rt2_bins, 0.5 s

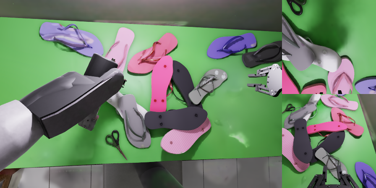R 381 -222 288, 10 56 -82, 98 -18 0, 21. L 406 184 129, 15 -14 -98, 43 90 -7, 33. Camera 302 203 848, 7 -15 -99, -1 -99 15

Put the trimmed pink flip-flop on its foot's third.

0 128 128 128 128 128 128 177 151 128 120 126 105 83 138
